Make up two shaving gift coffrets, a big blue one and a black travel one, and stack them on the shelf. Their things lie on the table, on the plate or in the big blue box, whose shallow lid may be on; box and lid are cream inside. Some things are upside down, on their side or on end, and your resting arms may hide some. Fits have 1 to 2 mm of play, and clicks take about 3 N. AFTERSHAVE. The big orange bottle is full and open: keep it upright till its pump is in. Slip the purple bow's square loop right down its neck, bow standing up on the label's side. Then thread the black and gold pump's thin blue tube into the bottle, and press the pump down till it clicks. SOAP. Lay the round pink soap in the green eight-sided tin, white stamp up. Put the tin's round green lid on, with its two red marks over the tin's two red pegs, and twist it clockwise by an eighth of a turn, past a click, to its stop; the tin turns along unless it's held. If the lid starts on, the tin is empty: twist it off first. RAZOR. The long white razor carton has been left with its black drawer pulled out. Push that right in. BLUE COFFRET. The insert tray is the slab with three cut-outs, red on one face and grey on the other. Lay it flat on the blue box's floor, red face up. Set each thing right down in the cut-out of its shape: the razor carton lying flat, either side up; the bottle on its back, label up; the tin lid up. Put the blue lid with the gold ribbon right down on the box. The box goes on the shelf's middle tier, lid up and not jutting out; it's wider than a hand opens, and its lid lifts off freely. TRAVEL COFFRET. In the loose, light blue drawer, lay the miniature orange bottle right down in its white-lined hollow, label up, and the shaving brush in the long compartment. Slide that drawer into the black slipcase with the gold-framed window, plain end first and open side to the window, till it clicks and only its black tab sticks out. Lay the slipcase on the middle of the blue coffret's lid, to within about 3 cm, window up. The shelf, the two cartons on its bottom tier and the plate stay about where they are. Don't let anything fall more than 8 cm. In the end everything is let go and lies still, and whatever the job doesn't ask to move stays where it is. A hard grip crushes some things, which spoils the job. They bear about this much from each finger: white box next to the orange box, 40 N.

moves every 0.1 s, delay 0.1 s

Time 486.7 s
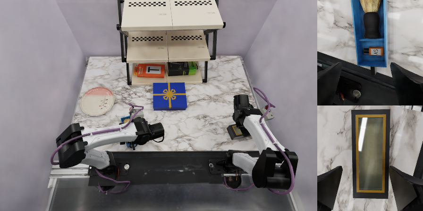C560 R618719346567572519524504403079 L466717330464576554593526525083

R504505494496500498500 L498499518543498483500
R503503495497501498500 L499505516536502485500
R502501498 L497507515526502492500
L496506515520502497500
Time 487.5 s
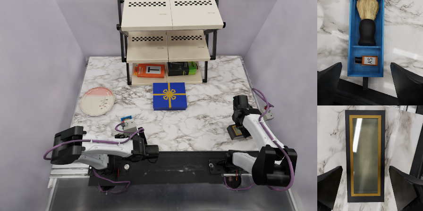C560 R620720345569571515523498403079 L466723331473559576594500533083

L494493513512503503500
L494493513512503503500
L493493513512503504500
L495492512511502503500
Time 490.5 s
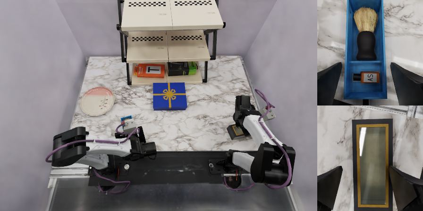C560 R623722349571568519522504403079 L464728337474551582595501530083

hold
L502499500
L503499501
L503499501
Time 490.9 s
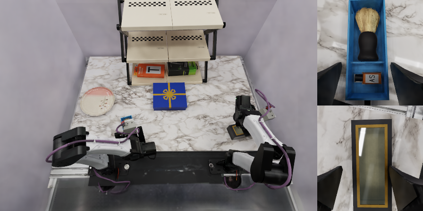C560 R623722348571568519522503403079 L463728337473551582595502530083

L503499501
L503499501
R498498499 L502496498
R496496497499500500500 L501493496500499499500
R495494499 L503492496500499498500
R496493501501500500500 L505493496500500498500
R498495501 L503496497
R499498499 L502498498
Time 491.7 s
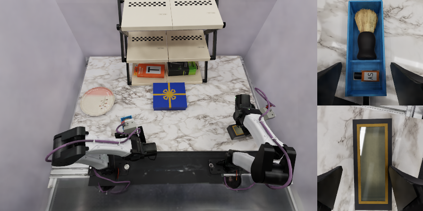C560 R622720349570569519522504403079 L464726337474551582596501530083

R499499498
R499498499
R499498499
hold
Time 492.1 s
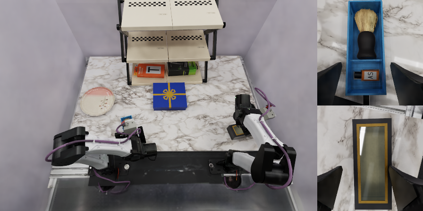C560 R622720348570569518522503403079 L464726336474550582596501529083

hold
R501498500
hold
hold
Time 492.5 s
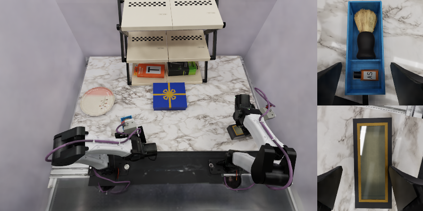C560 R622720348570569519522504403079 L464726336474550582595501530083

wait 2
R500502497499500500500 L501503501500500498500
R498504495498500501500 L502505502
R497506493497500501500 L502507504501500496500
R496508492496499502500 L501509505501500497500
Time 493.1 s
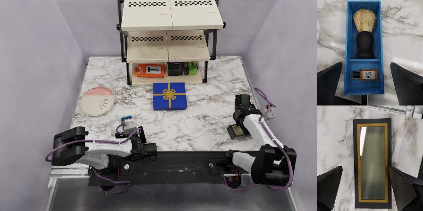C560 R622719348570569519522504403079 L465726337475551583596499530083

R495510491495499502500 L498511505
R496510491495499502500 L496511505
R497511493496499502500 L495511505
R498512495497499502500 L495511506
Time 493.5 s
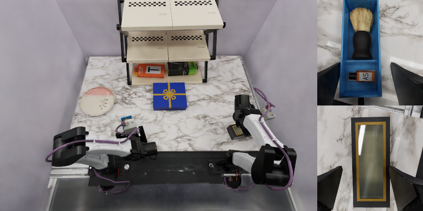C560 R621720347570569518522503403079 L466728337476551583595497530083

R498513496497499502500 L495511505
R499515496497499502500 L492510504
R500518496497499502500 L491510503500500503500
R501519496497499502500 L488510503500499503500
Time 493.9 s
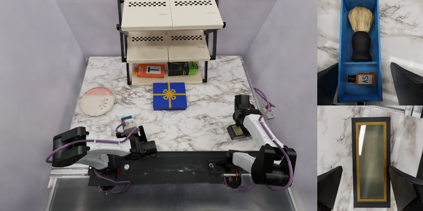C560 R621720348570569519522503403079 L466729338476551583595496530083

R501520496497498502500 L490507502
R502521497496498502500 L491506502
R501521497496498502500 L493505501
R501521497496498502500 L493505501
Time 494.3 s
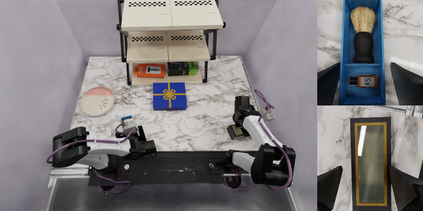C560 R622722348571568519522504403079 L465730339475551582595497530083

R500500500500500500500 L500500500500500500500
R500500500
hold
hold
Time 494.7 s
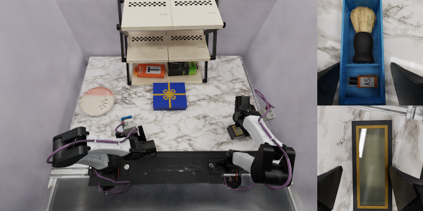C560 R623722348572567519523504403079 L465730339475551582595497530083

hold
R498498498 L499497498
R497496496499501501500 L498494495500499501500
R496494498 L501493495500500500500
R496493501501500500500 L505492497
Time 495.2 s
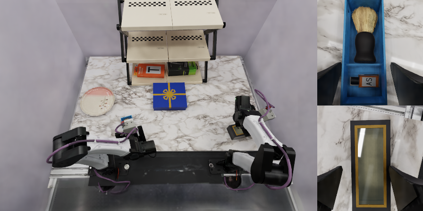C560 R623721348572567518522503402079 L464730338475551582595498531083

R497495501 L504494498
R498497501 L502496499
L501498499
L501499499
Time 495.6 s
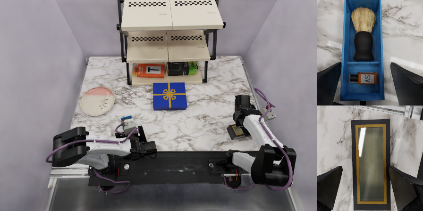C560 R622720348571568518522503402079 L465729338475551582595497531083

L502499500
L502499500
L502499500
L502499500
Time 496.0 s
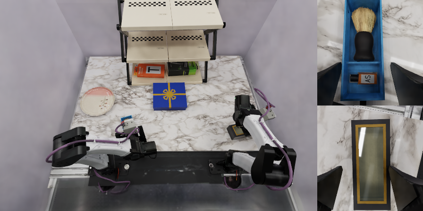C560 R622720348571568518522503402079 L465728338475551582595497531083

hold
hold
hold
hold
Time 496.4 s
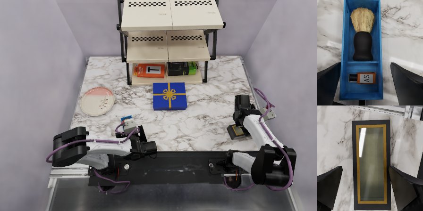C560 R622719348572567519522504402079 L465728338475551582595497531083

hold
R499502498499499501500 L499501500
R497504496498499502500 L498502501
R496506494497499503500 L497502502500501501500
R496507494496499503500 L497502502
R494509494496499504500 L497505503
R493511494496499504500 L497507504
